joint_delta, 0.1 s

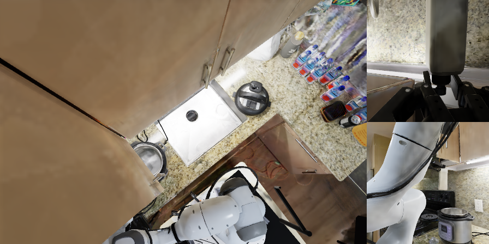R joints 101 -32 -38 -125 -90 78 104, 479 191 714, 77 -57 -28, 59 81 -1, 28. Camera 300 -9 1690, 17 -14 -98, -64 -77 0

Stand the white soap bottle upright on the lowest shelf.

R498495512500474497491472
